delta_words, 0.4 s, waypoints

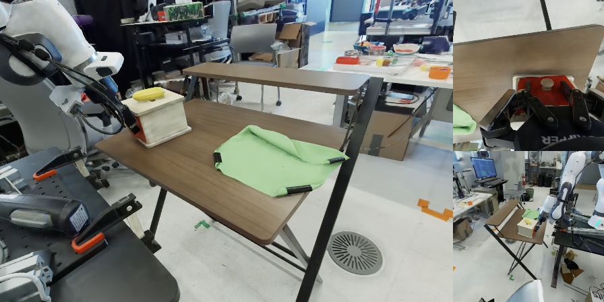R -310 286 644, 18 95 27, -70 -7 71, 58. Camera 342, -5 52 85, 99 10 0

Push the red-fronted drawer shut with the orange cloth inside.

R left 23 up 70 near 20 tipaway 0 open 1
